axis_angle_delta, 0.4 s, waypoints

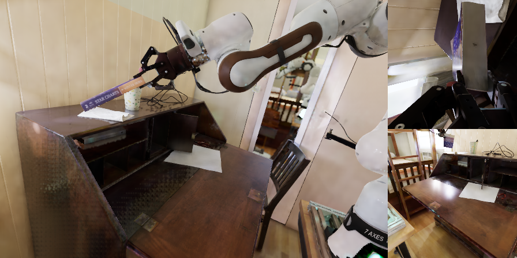R 731 103 423, 77 25 -59, -54 -23 -81, 31. Camera 353 589 505, 32 -89 -33, -90 -39 17

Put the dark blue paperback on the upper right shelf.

position: -5.9 -16.7 -0.6; rotation: 0.28 -0.33 -0.90 9.9; gripper: 0.0
